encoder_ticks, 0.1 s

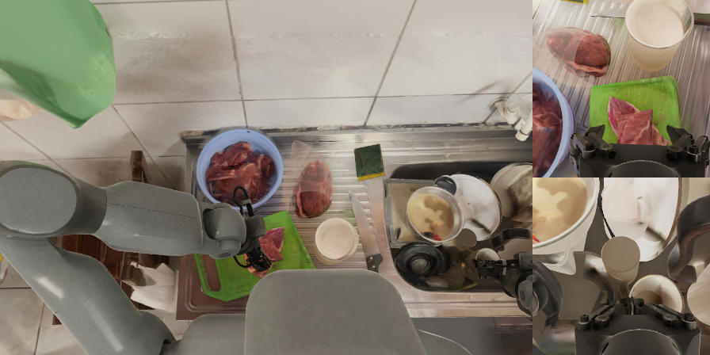R joints 1 -24 -80 102 77 -19 -12, 247 -592 -47, 39 2 -92, 5 -100 0, 4. L joints 103 69 -67 -136 -118 23 -10, 268 18 131, 12 -32 -94, -96 -27 -3, 89. Camera 61 17 1166, 35 0 -94, -1 -100 0
2063,1774,1142,3205,2927,1834,1911,4,3221,2838,1282,504,710,2306,1933,89

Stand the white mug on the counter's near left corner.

2062,1767,1150,3211,2925,1825,1906,0,3221,2838,1282,504,710,2306,1933,89
